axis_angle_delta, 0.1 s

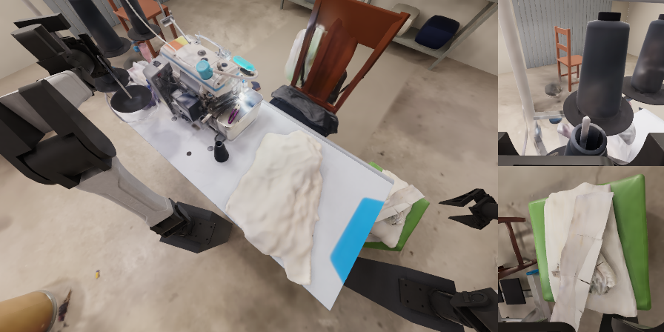R 344 -617 -104, 35 14 -92, -59 -73 -34, 74. L 415 814 233, 82 54 -19, 55 -84 1, 45. Camera 33 181 586, 38 10 -92, 26 -96 0

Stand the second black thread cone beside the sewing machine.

right position: 0.0 0.0 0.0
left position: 0.0 0.0 0.4; gripper: 3.3
